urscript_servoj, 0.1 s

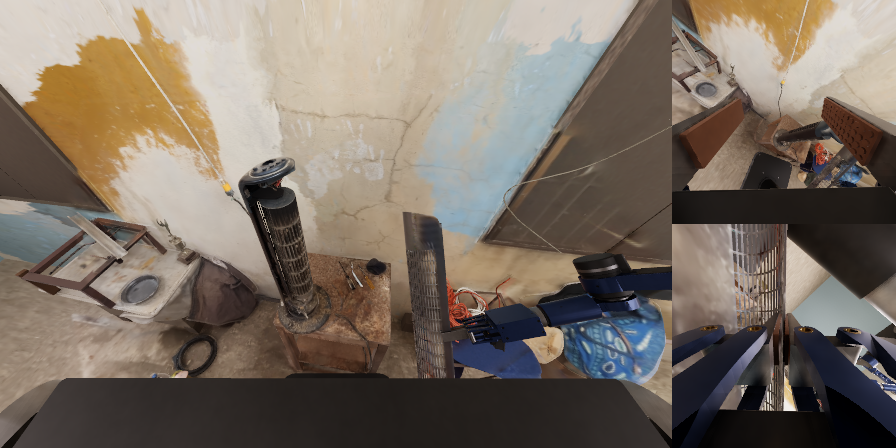R joints -50 7 -112 4 -47 -95, 225 -270 274, -4 89 -44, -68 30 66, 2. L joints -94 -12 -109 77 -131 110, 287 489 792, 74 -7 -67, 33 -83 45, 75. Torso joints 130. Base. Camera 21 2 858, 71 0 -71, 0 -100 0
servoj([-0.8764, 0.1150, -1.9462, 0.0768, -0.8275, -1.6533]) # right
rq_move(247) # right
servoj([-1.6487, -0.2012, -1.9081, 1.3500, -2.2930, 1.9171]) # left
rq_move(1) # left
set_torso([0.130])
set_base([0.000, 0.000, 0.0000])

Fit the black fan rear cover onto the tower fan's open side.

servoj([-0.8241, 0.1344, -1.9536, 0.0175, -0.8552, -1.6884]) # right
rq_move(255) # right
set_base([0.000, 0.000, 0.0002])
